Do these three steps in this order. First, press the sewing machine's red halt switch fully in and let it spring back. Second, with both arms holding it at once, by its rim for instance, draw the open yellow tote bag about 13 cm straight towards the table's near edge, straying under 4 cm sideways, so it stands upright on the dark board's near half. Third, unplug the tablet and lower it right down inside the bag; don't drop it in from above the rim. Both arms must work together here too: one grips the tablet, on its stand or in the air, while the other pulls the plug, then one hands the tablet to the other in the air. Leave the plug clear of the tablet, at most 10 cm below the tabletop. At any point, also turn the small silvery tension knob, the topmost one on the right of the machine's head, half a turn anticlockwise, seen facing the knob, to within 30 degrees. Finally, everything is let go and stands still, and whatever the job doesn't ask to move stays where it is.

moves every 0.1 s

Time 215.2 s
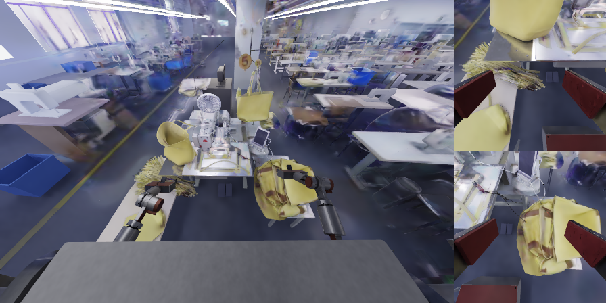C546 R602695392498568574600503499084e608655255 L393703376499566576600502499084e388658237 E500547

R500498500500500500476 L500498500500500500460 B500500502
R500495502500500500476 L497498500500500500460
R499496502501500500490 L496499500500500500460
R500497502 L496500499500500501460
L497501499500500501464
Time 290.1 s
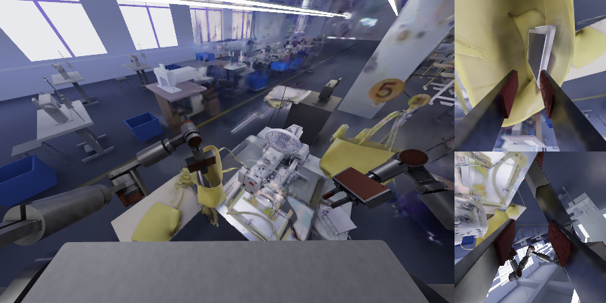C545 R606635306426563476498462408040e683613250 L466664366499598519409507460026e396610322 E500547

hold
hold
hold
hold
hold
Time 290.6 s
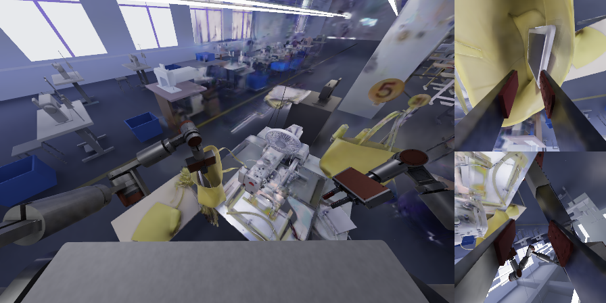C545 R606635306426563476498462408040e683613250 L466664366499598519409507460026e396610322 E500547

hold
hold
hold
hold
hold
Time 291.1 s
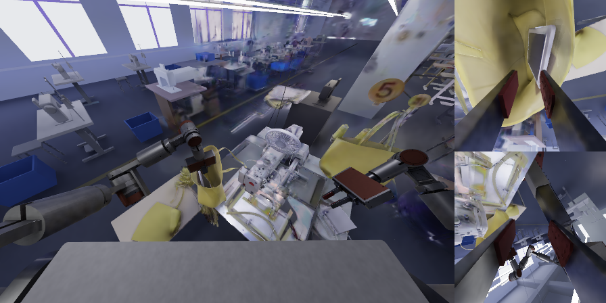C545 R606635306426563476498462408040e683613250 L466664366499598519409507460026e396610322 E500547

done
